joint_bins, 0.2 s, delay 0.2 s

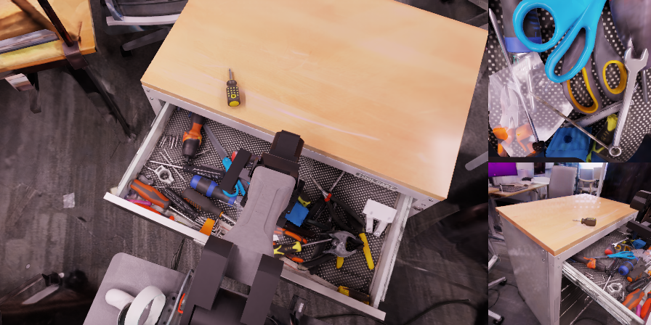R joints 7 113 75 -46 1 -81, 372 2 -80, 10 0 -100, 100 -2 10, 56. Camera 148 1 763, 31 16 -94, 45 -89 0

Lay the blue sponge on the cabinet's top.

128 128 128 128 129 128 194
